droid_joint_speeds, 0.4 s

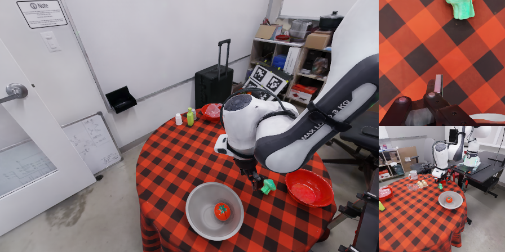R joints -2 33 10 -124 -25 143 -37, 489 62 122, -18 -16 -97, -90 42 10, 69. Camera 365 443 674, 58 -51 -63, -69 -73 -5

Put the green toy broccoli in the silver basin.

[-0.35, -0.03, 0.07, -0.11, 0.05, 0.10, -0.54, 0.17]
